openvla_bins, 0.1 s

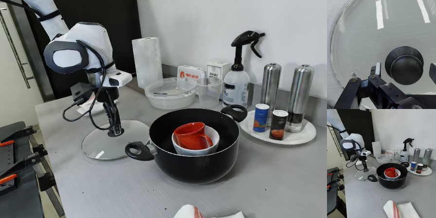R -171 67 687, 9 90 44, -44 -36 82, 72. Camera 390, -10 -90 -43

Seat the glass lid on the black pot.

128 128 128 128 128 128 93
